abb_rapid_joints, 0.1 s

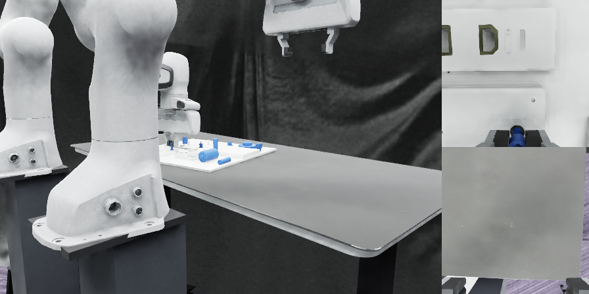R joints -9 -32 -12 -155 -8 123 29, 335 -386 300, 0 0 -100, 0 -100 0, 78. L joints -4 18 -8 -150 1 162 22, 395 150 38, -10 -2 -99, 17 -99 0, 12. Camera -312 -802 235, 69 70 -18, 72 -70 0
T_ROB_R: MoveAbsJ [-9.3,-32.2,-12.2,-154.5,-8.0,122.8,29.2], vmax, fine, tool0;
T_ROB_R: g_MoveTo 77.8;
T_ROB_L: MoveAbsJ [-4.5,18.4,-8.3,-149.6,1.0,162.2,22.0], vmax, fine, tool0;
T_ROB_L: g_MoveTo 11.7;

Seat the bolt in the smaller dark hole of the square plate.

T_ROB_L: MoveAbsJ [-8.6,17.5,-4.5,-153.1,4.7,169.8,17.5], vmax, fine, tool0;
T_ROB_L: g_MoveTo 0.0;
